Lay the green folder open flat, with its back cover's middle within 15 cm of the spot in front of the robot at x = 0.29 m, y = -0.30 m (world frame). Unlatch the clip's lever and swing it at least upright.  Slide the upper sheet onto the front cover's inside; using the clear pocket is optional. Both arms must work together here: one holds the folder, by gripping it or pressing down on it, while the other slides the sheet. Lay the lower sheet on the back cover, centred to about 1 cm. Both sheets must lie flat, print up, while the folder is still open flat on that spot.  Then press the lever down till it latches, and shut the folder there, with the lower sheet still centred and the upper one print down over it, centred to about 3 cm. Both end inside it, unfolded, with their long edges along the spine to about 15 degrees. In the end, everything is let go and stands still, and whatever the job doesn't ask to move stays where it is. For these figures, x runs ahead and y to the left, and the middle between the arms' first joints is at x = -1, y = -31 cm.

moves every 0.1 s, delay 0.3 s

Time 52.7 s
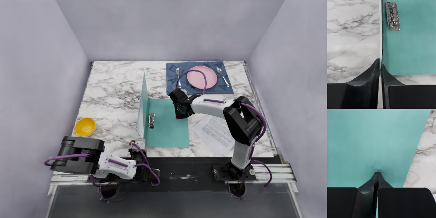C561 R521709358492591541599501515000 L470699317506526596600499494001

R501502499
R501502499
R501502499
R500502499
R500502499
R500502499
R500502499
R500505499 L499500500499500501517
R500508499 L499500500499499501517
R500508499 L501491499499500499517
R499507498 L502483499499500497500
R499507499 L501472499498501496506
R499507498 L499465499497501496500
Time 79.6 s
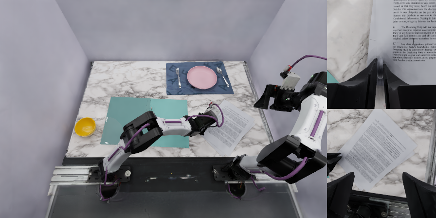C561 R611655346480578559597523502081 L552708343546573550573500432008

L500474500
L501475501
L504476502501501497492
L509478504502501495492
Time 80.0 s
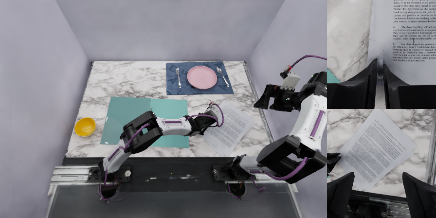C561 R611655346480578559597523502081 L552708342545574550573501432008

L513479506503501493492
L515480507504500492492
L515481508504500492492
L514482508504500492492
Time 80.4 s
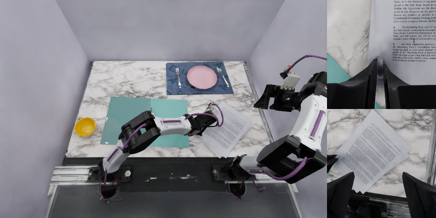C561 R611655346480578559597523502081 L548707340540579547573503432008

L512486507504500493492
L509491505503500495492
L505497504502500497492
L501501502
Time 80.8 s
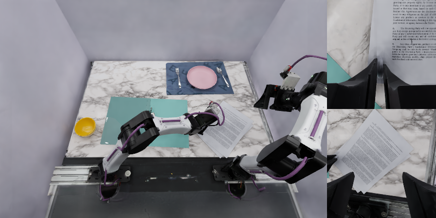C561 R611655346480578559597523502081 L550704341543576548573502432008

L499502501
L498504500
L497505500
L497504499
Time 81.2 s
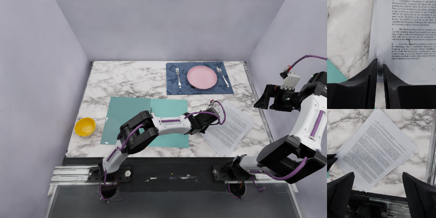C561 R611655346480578559597523502081 L553701342547573550573500431008

L497504500
L497504500
L497504500
L497504499
L497504499
L497508500
L497512500
L497516500
L498519500
L497523500
L497526500
L496526499499500503492
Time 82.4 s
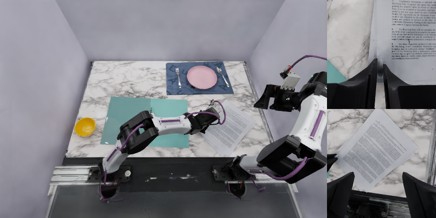C561 R611655346480578559597523502081 L553701343548572550573500431008

L495526499499500504492
L495525499499499504514
L494525499498499505514
L494526498498499505513
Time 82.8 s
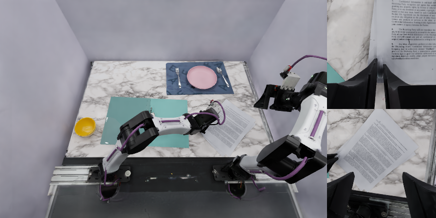C561 R611655346480578559597523502081 L554702343549571550573499431008

L494526498498499505500
L494522499498499504500
L496513499
L498504500
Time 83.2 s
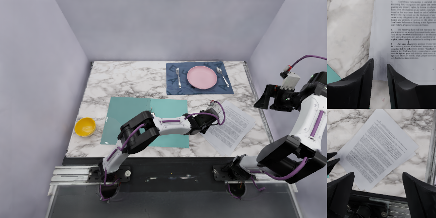C561 R611655346480578559597523502081 L553703343548572550573499431021

L500493500
L500488500
L503487499
L505486498
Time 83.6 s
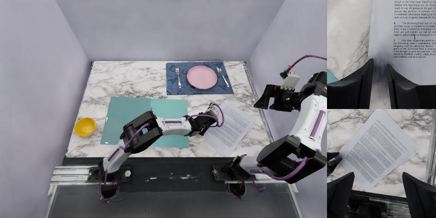C561 R611655346480578559597523502081 L552708342546574549573501431021

L506486498
L509485498
L512485497
L512486497
L509489497
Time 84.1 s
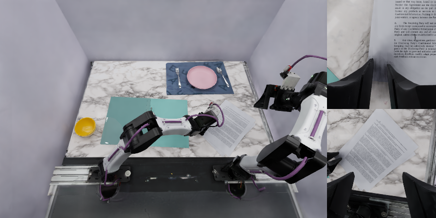C561 R611655346480578559597523502081 L552708342545574550573502432021

L507492496
L506493495
L507492495
L508492496
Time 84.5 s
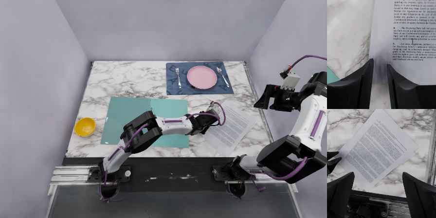C561 R611655346480578559597523502081 L553706343545574550573502432021

L507492496
L505495497
L501499498
hold
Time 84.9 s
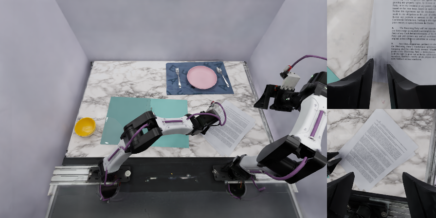C561 R611655346480578559597523502081 L554705343545574550573501432021

hold
hold
hold
hold
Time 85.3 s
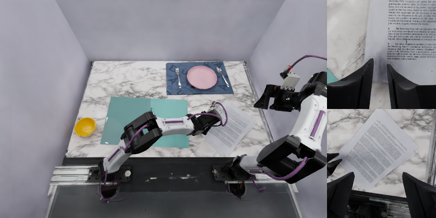C561 R611655346480578559597523502081 L555704342545574550573501432021

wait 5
L501501501501501500507
L501502501501502500507
L501504501501503500512
L501505501501504500508
L501500501501504500506
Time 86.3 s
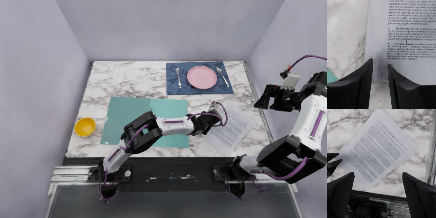C561 R611655346480578559597523502081 L555704342545574550573501432026

L501496500500504500500
L501497499500503500500
L501497498500503500500
L501497498500503500500
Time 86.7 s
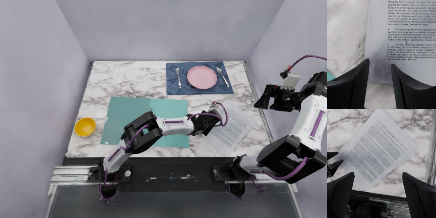C561 R611655346480578559597523502081 L555704342546574550573501432035

L501497499500503500500
L501497499500503500500
L501497499500503500500
L501497498
L501497499
L501497499
L501497500
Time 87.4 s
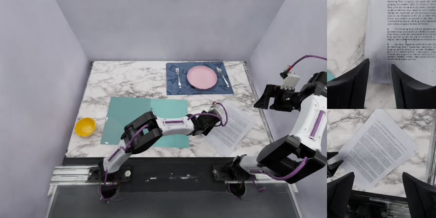C561 R611655346480578559597523502081 L555704342546574549572502431035

L500497500
L500497501
L500497501
L499498502500500499492
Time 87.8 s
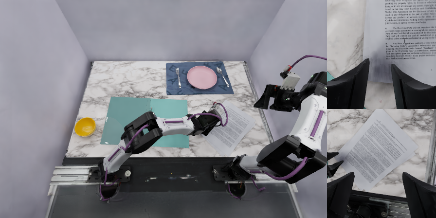C561 R611655346480578559597523502081 L555704341547574548571501429035

L499500502500500499492
L498502503500500499486
L497504504500499499491
L497507504500499499494
L496510504
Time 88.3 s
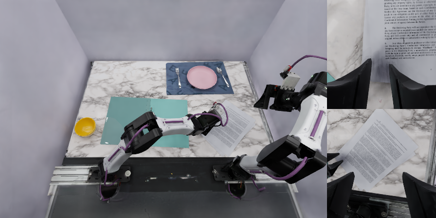C561 R611655346480578559597523502081 L555705341547574548570501429027

L496513504
L494517504
L493521503
L491524502
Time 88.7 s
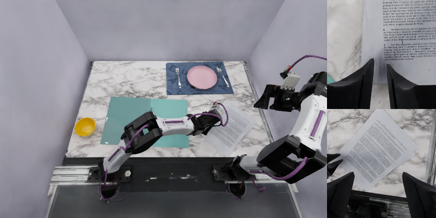C561 R611655346480578559597523502081 L556704341548573548570500429020

L491524502
L490523502499499503500
L491522502499499503500
L490523502499499504500
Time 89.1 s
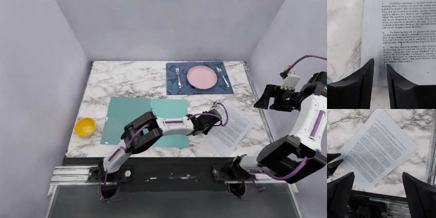C561 R611655346480578559597523502081 L557704342550572548570499429020

L490523501499499504500
L490523501498499504500
L490521501498499504500
L493515501
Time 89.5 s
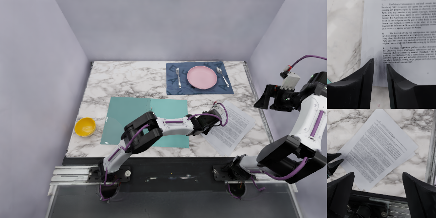C561 R611655346480578559597523502081 L557704342550571549570499429020

L497506500
L496506500
L496506500
L497505500
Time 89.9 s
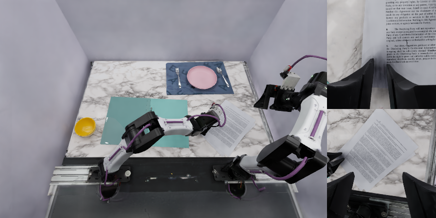C561 R611655346480578559597523502081 L555708342549573548570500429020

L497505500
L497505500
L497505500
L497505500
